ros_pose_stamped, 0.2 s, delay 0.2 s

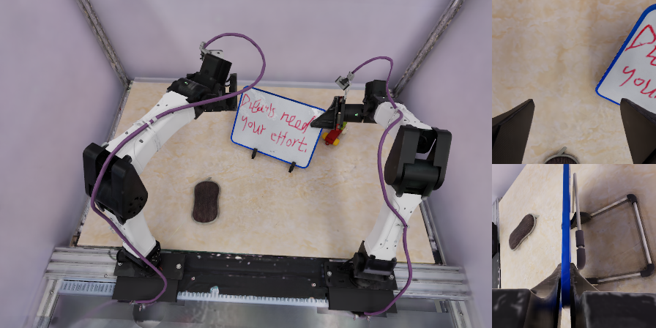R 447 -182 152, 20 95 -23, 70 -30 -65, 3. L 449 139 231, 75 6 -66, 6 -100 -2, 87. Camera -113 16 861, 49 2 -87, 5 -100 0
right_pose: {position: {x: 0.4474, y: -0.1823, z: 0.1520}, orientation: {x: -0.745, y: -0.244, z: -0.311, w: 0.537}}
right_gripper: {position: 0.0031}
left_pose: {position: {x: 0.4487, y: 0.1390, z: 0.2307}, orientation: {x: -0.910, y: -0.025, z: -0.413, w: 0.020}}
left_gripper: {position: 0.0872}

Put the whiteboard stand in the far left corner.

right_pose: {position: {x: 0.4645, y: -0.1899, z: 0.1977}, orientation: {x: -0.747, y: -0.234, z: -0.309, w: 0.540}}
right_gripper: {position: 0.0000}
left_pose: {position: {x: 0.4490, y: 0.1205, z: 0.2330}, orientation: {x: -0.892, y: 0.071, z: -0.445, w: -0.010}}
left_gripper: {position: 0.0880}
